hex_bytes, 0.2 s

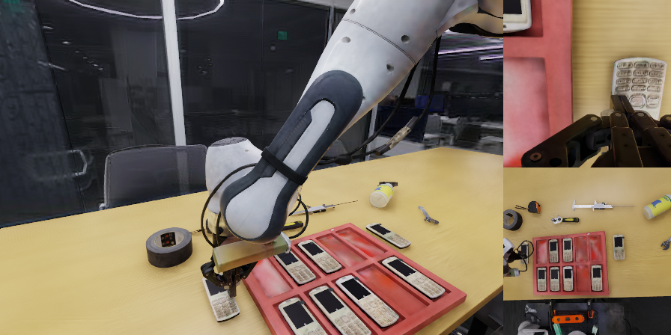R -45 438 438, 0 100 -1, -91 0 -42, 0. Camera 473, 0 31 95, 100 0 0

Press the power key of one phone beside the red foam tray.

7F580C83F800800800FFE
